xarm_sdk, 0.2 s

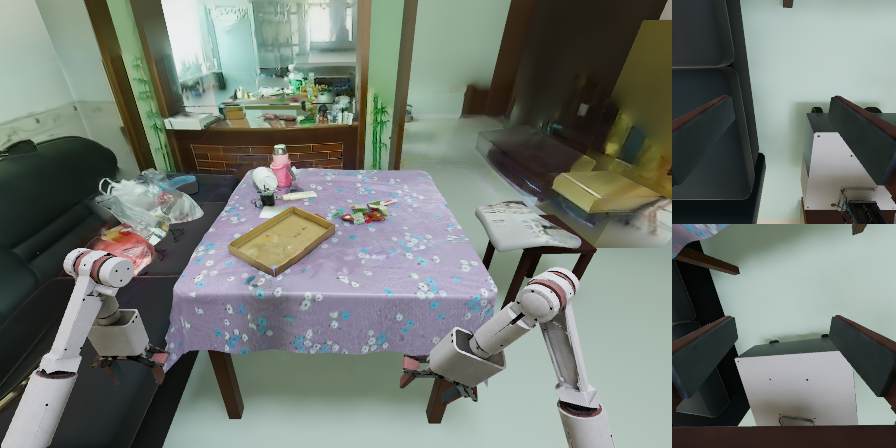R 462 -176 29, 19 28 -94, -21 -92 -32, 78. L 522 405 -17, -1 1 -100, 0 -100 -1, 78. Base. Head 0 32. Camera 108 1 627, 85 -2 -52, -2 -100 1
right.set_servo_cartesian([462.2, -175.5, 28.8, -161.1, -6.8, -14.9])
right.set_gripper_position(847)
left.set_servo_cartesian([521.6, 404.8, -16.6, -179.7, 0.5, -0.1])
left.set_gripper_position(850)
base.move(0.0, 0.0, 0.0)
head.move(0.0, 31.8)

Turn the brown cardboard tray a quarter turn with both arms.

right.set_servo_cartesian([451.8, -136.1, 41.7, -159.9, -3.3, -17.2])
left.set_servo_cartesian([521.6, 404.7, -16.6, -179.7, 0.6, -0.1])
